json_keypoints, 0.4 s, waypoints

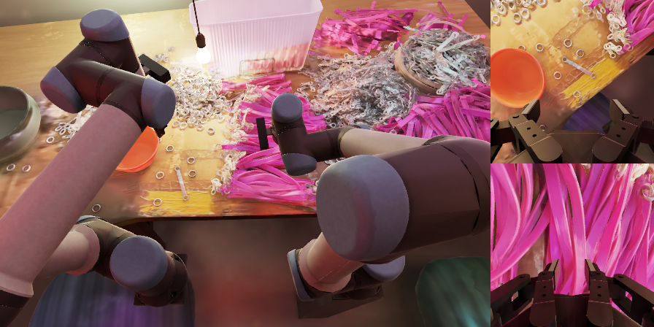R 388 -103 104, 25 -7 -97, 97 9 24, 32. L 331 272 315, -1 0 -100, -67 -74 1, 85. Camera -172 20 942, 51 0 -86, -3 -100 -2
{"right": {"points": [358.8, -94.1, 219.5, 363.4, -105.4, 97.3, 413.5, -100.6, 109.7]}, "left": {"points": [332.6, 272.6, 435.4, 296.0, 233.5, 315.9, 366.7, 311.0, 314.9]}}

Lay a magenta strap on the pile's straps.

{"right": {"points": [362.5, -59.2, 215.0, 372.1, -71.0, 93.2, 421.2, -62.7, 107.3]}}
